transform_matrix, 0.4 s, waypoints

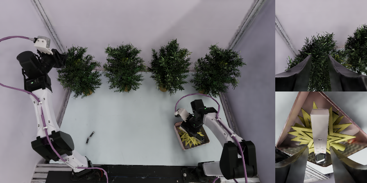R 231 -281 67, 7 16 -98, 80 -60 -5, 51. L 490 426 433, 98 -21 -7, -21 -98 1, 37. Camera -82 33 980, 55 2 -84, 2 -100 -1
right matrix: 0.599 0.798 0.065 0.231 0.783 -0.600 0.163 -0.281 0.169 -0.046 -0.985 0.067; gripper: 0.051
left matrix: 0.070 -0.210 0.975 0.490 -0.009 -0.978 -0.210 0.426 0.997 0.007 -0.071 0.433; gripper: 0.037

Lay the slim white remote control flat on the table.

right matrix: 0.601 0.798 0.048 0.226 0.791 -0.603 0.105 -0.288 0.113 -0.025 -0.993 0.042
left matrix: 0.071 -0.210 0.975 0.490 -0.008 -0.978 -0.210 0.426 0.997 0.007 -0.071 0.433; gripper: 0.035
